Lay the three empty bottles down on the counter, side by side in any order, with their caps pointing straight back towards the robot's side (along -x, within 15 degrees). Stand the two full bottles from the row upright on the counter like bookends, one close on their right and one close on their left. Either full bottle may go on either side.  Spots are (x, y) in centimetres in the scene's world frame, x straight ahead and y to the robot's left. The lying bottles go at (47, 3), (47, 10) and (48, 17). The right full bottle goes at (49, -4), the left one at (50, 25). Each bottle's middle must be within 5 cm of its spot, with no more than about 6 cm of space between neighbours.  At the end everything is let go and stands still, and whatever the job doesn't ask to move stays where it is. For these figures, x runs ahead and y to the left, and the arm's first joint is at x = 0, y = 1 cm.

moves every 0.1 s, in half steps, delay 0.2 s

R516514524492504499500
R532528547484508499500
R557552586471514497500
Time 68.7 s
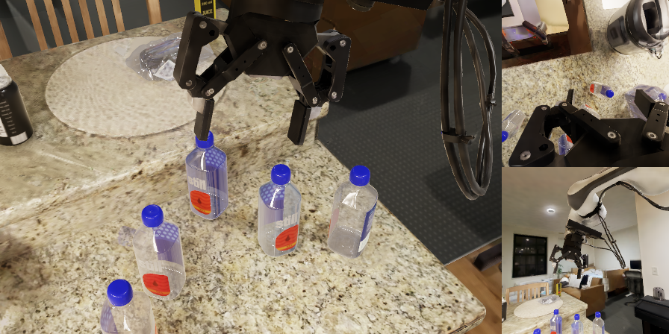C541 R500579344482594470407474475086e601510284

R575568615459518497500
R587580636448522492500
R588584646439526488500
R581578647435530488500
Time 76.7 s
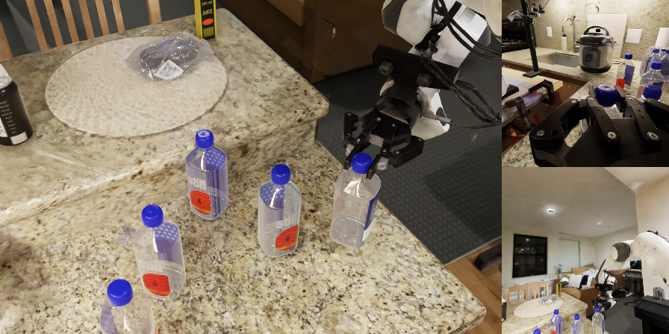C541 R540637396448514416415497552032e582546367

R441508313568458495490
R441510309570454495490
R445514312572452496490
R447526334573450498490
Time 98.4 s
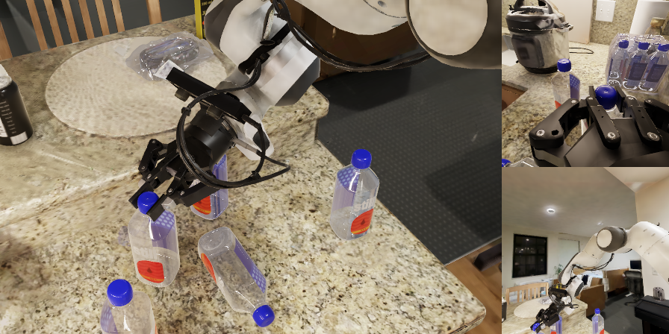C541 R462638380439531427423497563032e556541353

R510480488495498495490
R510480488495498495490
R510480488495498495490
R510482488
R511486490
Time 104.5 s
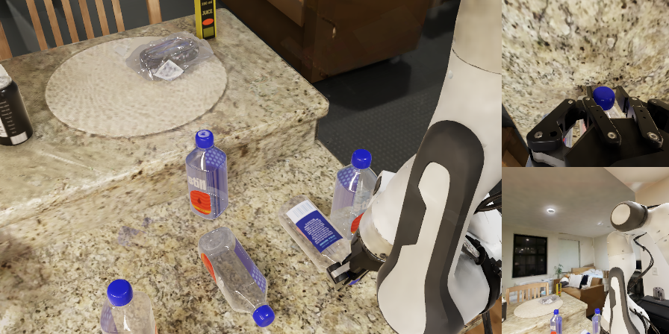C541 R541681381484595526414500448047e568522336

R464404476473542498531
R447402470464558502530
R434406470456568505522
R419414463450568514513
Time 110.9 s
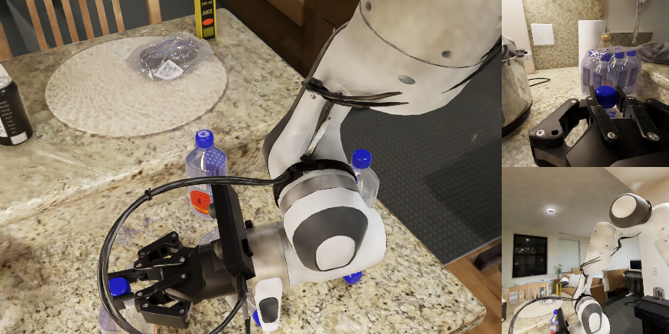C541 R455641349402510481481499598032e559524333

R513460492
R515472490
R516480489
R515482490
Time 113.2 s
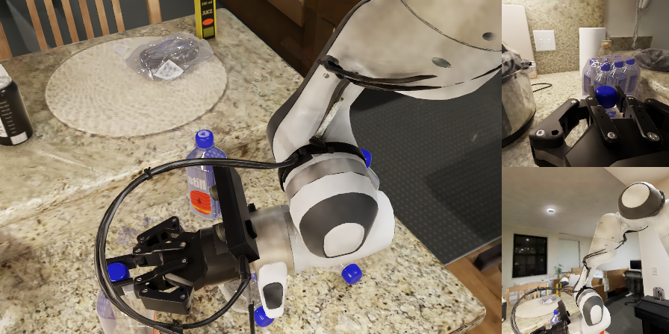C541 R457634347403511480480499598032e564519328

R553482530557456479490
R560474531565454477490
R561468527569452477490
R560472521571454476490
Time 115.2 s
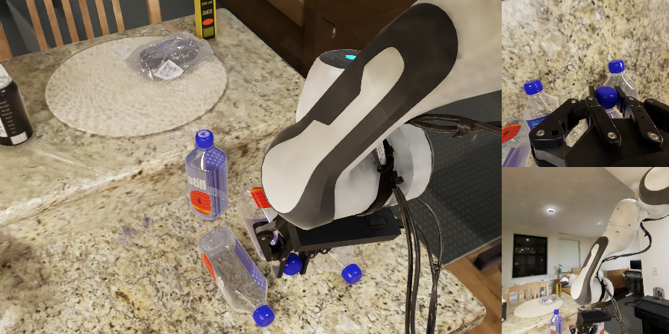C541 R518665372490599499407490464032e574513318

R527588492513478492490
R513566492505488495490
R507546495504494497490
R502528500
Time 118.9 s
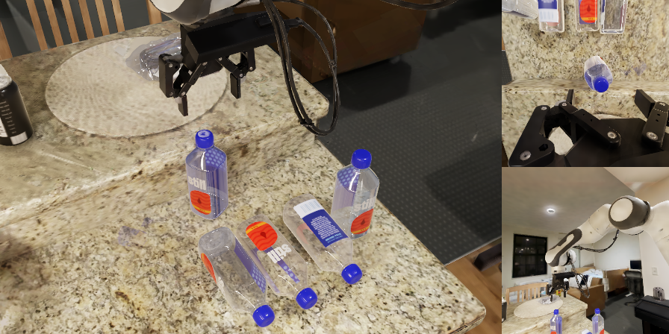C541 R483626425501600503413502451086e559525335

R485506496492494503500
R487492492492494503500
R488486490495496505500
R488488488493496505500
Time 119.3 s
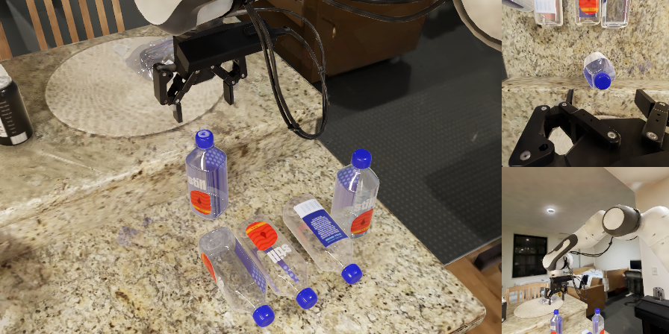C541 R482631427502600503413503450086e556529338

R490490487492496503500
R492492487494496503500
R492494491496496503500
R495498493
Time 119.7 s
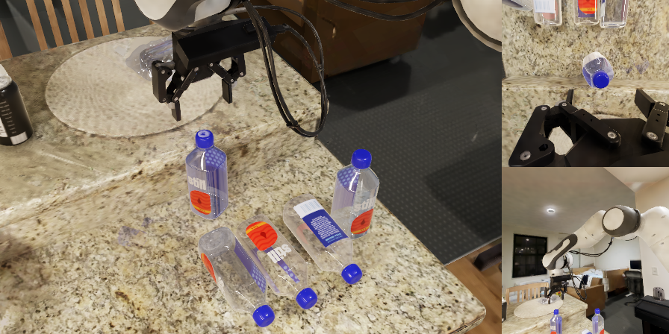C541 R481630427501600501414501449086e556529338

R497498494
hold
hold
hold
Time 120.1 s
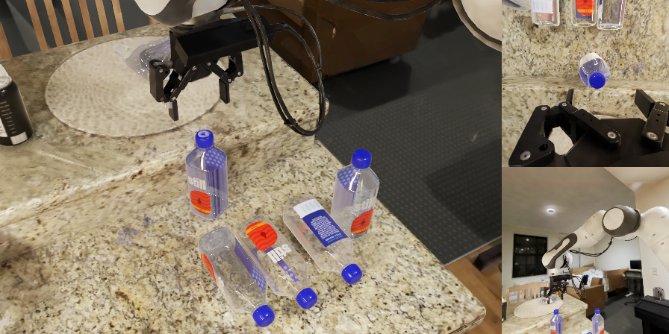C541 R480629426500600500414500448086e556529338

R504528501
R505558503
R505588503500500500470
R501608506500502502470
R499592506502502502470
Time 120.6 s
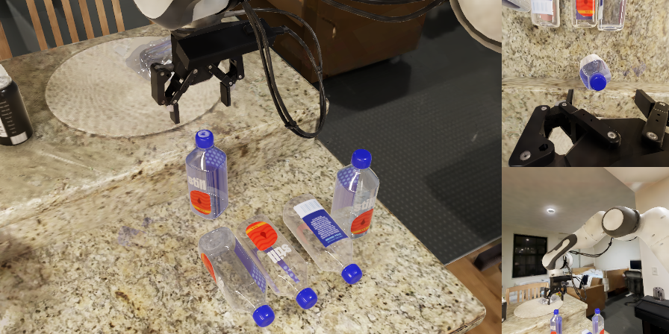C541 R481634426501600499414500448083e555530339

R497566507502500502480
R497534505505500503489
R495514505
R496504503
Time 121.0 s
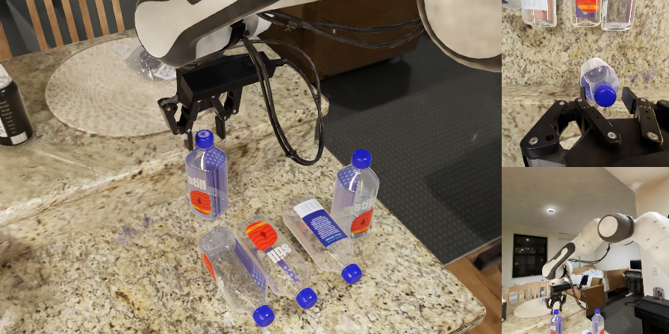C541 R482646426502600498414500449053e553534342

R498504502
R498504502505500503460
R498506502505500503460
R500506498502500502460
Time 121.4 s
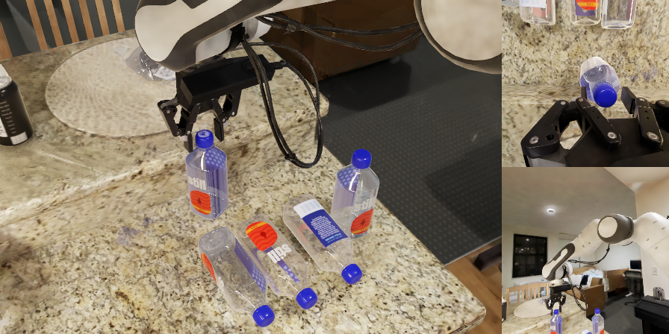C541 R481646426501600499414500449050e553534342

R501504496500500500460
R504482485500500500467
R508464474500500500469
R510438464500500500469
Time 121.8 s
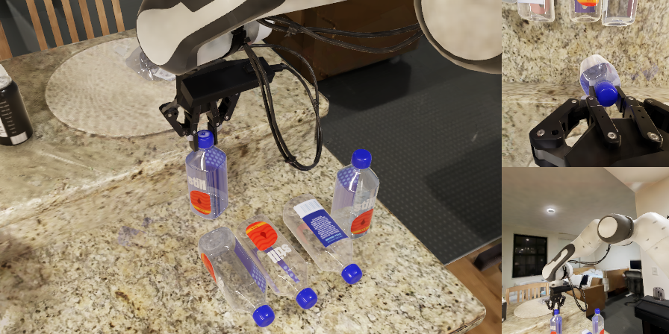C541 R481646427500600500414500449031e553533342

R511414458500500500469
R510410464
R509418470
R511440478
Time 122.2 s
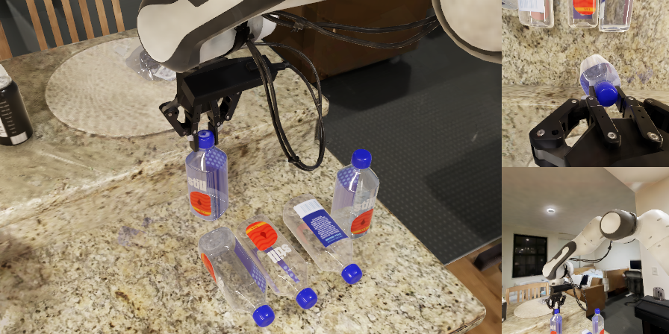C541 R481641423499600499415499448031e555530340

R510460486
R509472491
R505476493
R503476495
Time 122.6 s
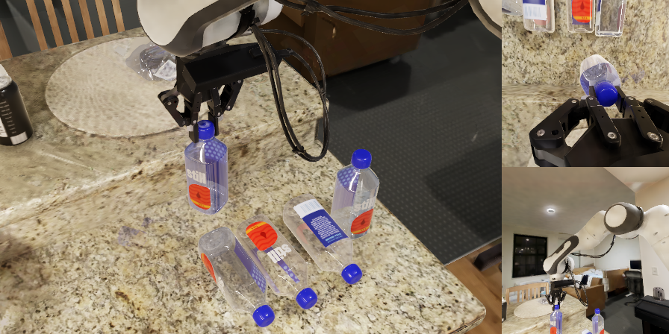C541 R482637420499600499415498447031e557527337

R504474497
R502478500
R503486504
R503496506
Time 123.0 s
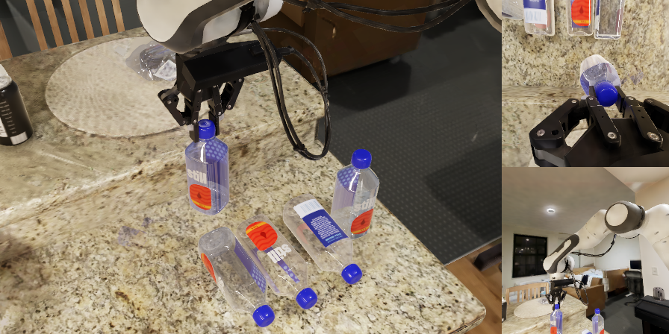C541 R482634419499600499414498448031e558526336

R503504508
R501506508
R499506506
R499506504
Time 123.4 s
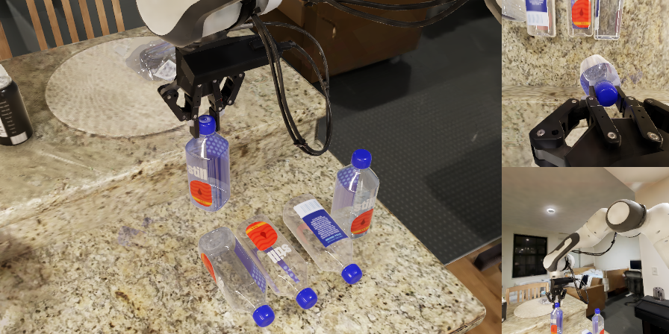C541 R483633419500600499414499449031e558526335

R497506505
R496506503
R496504503
R497502505
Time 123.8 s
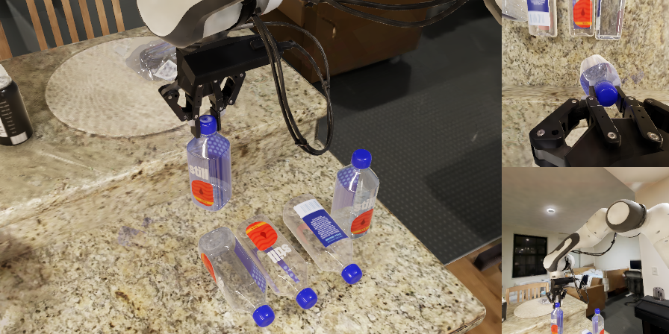C541 R483633419500600499414500449031e558526335

R497500505
R497500505
R497500505
hold
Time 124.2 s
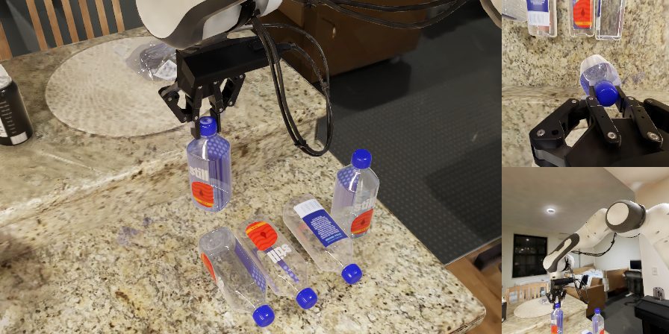C541 R483634420500600499414500449031e558526336

hold
hold
hold
hold
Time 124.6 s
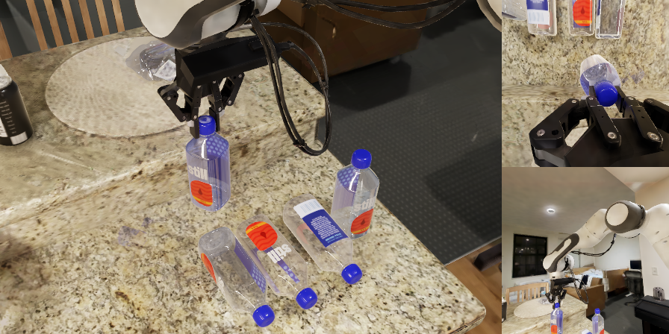C541 R482634420500600499414500449031e557526335

R484488474
R467476449502500502490
R444460408504500510490
R431448373507500517490
R444458341505500519490
R467474319503500518490
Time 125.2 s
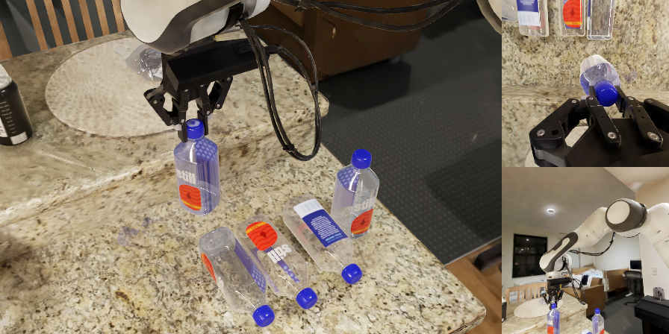C541 R474631412498600501414499449031e558524332

R503506321499502506490
R532530335498502498490
R551562362497502492490
R558582385498500488490
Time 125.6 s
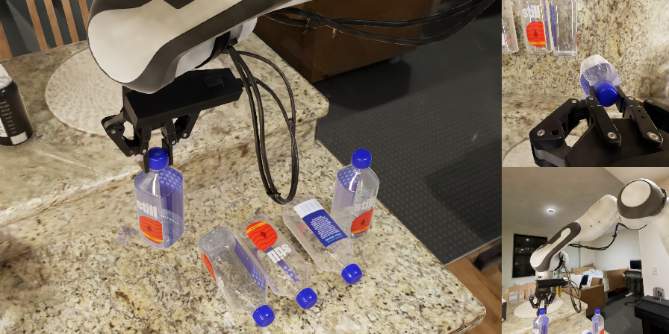C541 R467630388494600501414496448031e561519323

R549582425499500492490
R535572454
R521548478
R513530492
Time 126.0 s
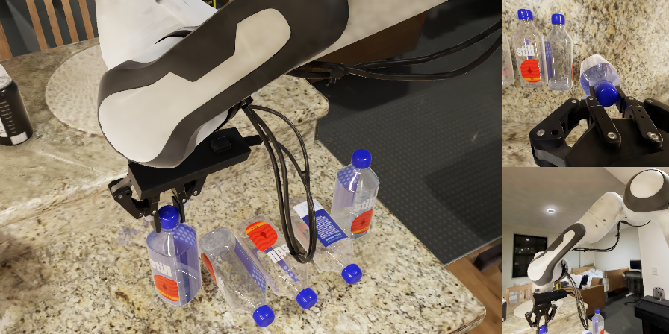C541 R473642374501600499414500448031e561518320

R507514495
R505506495
R505502495
R507500495
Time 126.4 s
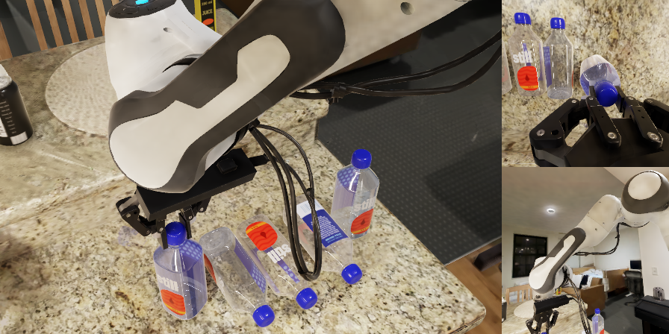C541 R474646374501600499414500448031e560518320

R507502495
R507502495
R507500493
R507498493
R507498493
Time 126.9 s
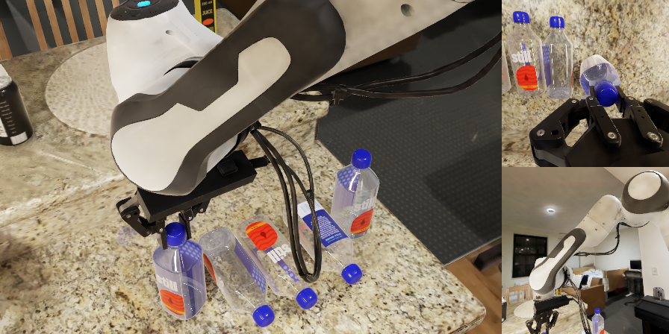C541 R474646374500600500414500448031e560518320

R507498495
R505498495
R504498497
hold
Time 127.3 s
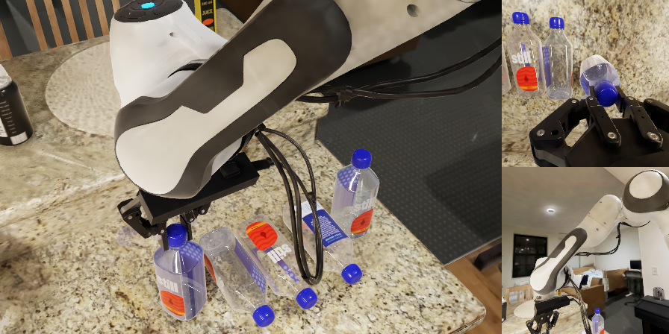C541 R474646373499600500414499448031e561518320

hold
hold
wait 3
R498498502500500498526
R498496502500500498526
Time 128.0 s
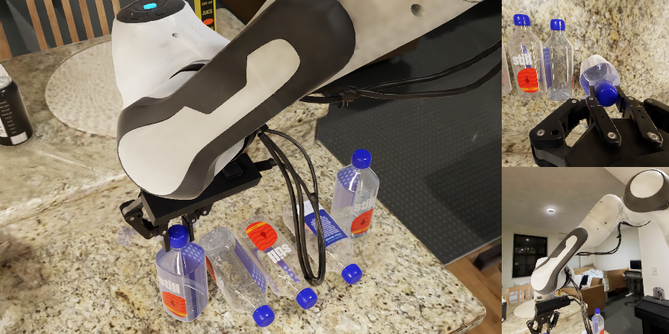C541 R475646373499600500414499449031e562518320

R500468502500500498526
R504446501500500498519
R527418502499500496540
R547398504499500496531
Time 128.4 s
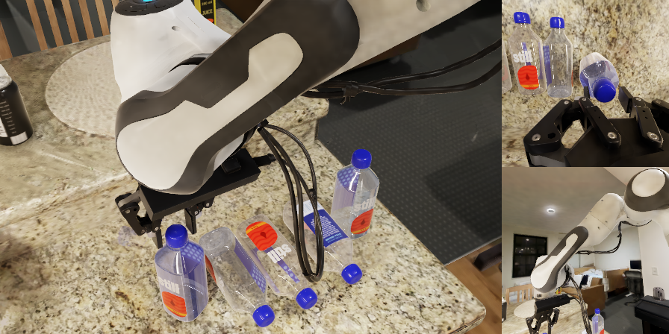C541 R474642374498600501414499448055e564516318

R579394510497500496529
R602400514497498496522
R593436509497498496513
R575468502495496497505
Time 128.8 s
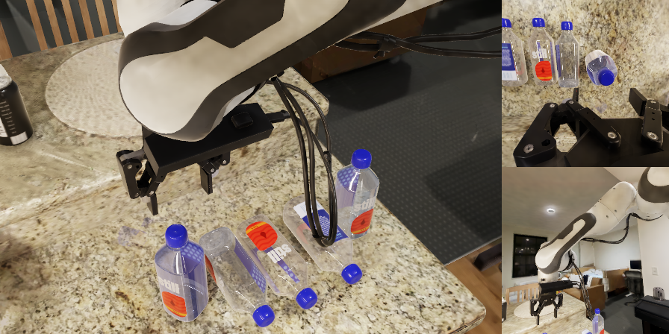C541 R481624376498600502413499450082e573512313

R547498492495496497500
R527516490495494495500
R515524490495494495500
R509524492495494497500
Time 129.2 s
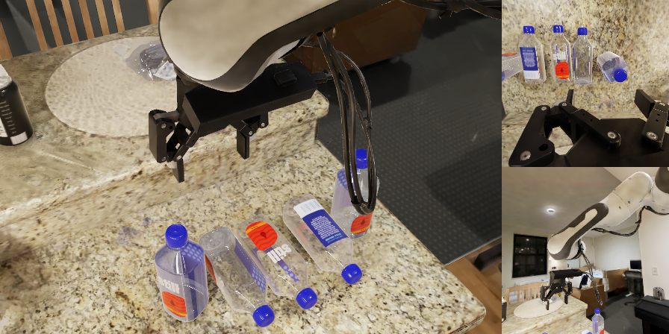C541 R489617377498600502413500451086e581510309

R507522495495494497500
R507520495495494497500
R503516495495496497500
R502512498
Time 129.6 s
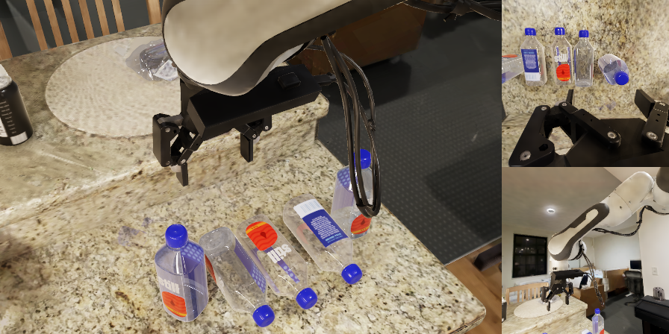C541 R490618377499600502414500450086e581510309

R496508499
R494506499
R494502499
R492498499
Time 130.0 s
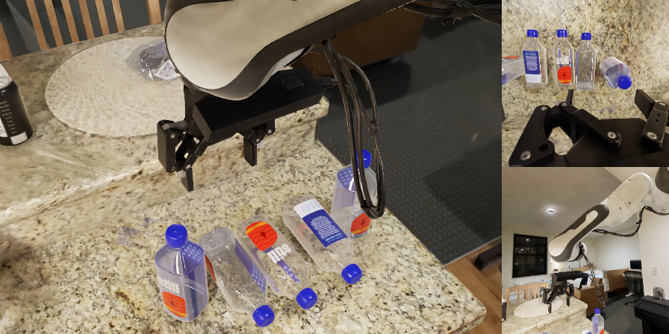C541 R491620376501600501414501449086e581510309

R492496501
R494496501
R496498501
hold
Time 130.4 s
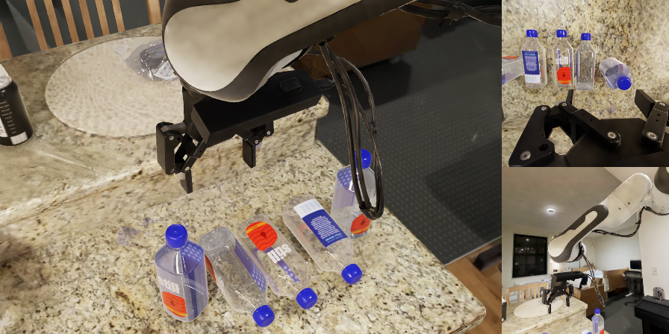C541 R490620376500600501414501448086e580510309

hold
hold
hold
hold
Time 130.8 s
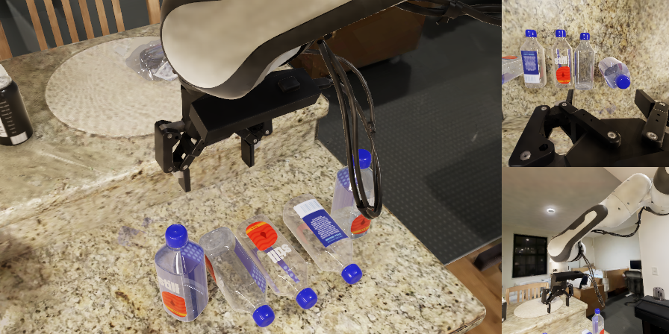C541 R490620376500600500414500449086e580510309

hold
hold
hold
hold
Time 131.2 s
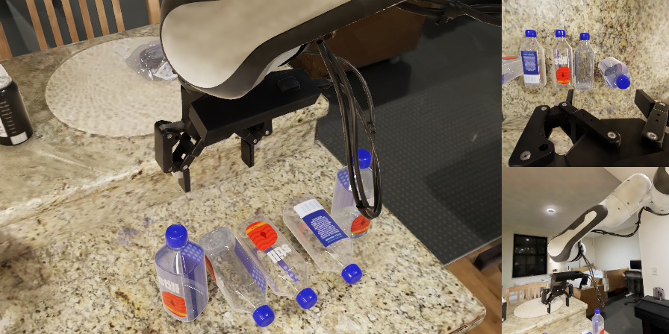C541 R490620376500600500414500449086e580510309

hold
hold
hold
hold
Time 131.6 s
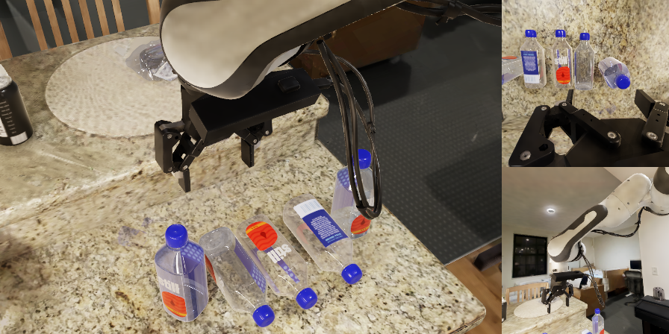C541 R490620376500600500414500449086e580510309

hold
hold
hold
hold
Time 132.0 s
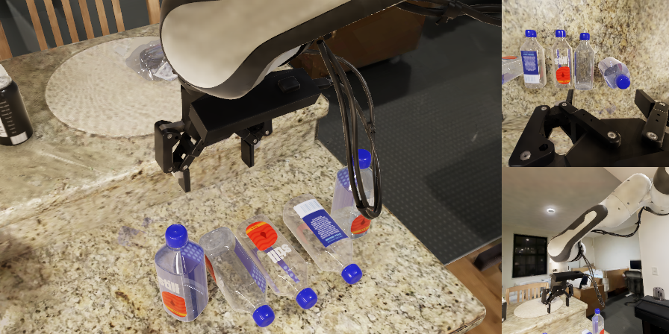C541 R490620376500600500414500449086e580510309

done
